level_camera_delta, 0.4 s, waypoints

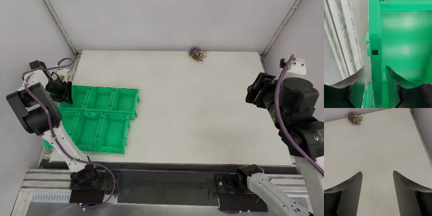R 317 508 358, 13 35 93, 98 9 -17, 56. L -483 810 501, 8 94 33, 99 -5 -9, 34. Camera 851, -1 87 49, 100 1 0

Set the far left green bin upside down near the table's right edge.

R493500501498497504501 L502482498499499499466
